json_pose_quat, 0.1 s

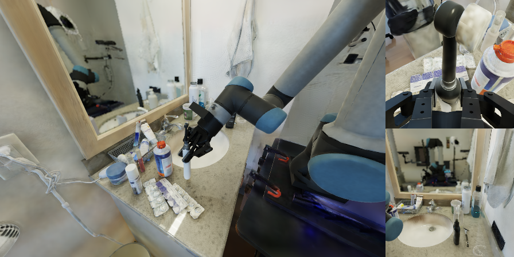R 417 200 142, 41 58 -71, 82 -57 0, 26. Camera 239 479 441, 40 -76 -51, -88 -47 -1
{"arm": {"position": [0.417, 0.200, 0.142], "rotation": [0.174, -0.820, -0.427, -0.339], "gripper": 0.026}}

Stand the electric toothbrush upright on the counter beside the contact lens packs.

{"arm": {"position": [0.416, 0.199, 0.140], "rotation": [0.174, -0.820, -0.426, -0.339], "gripper": 0.000}}
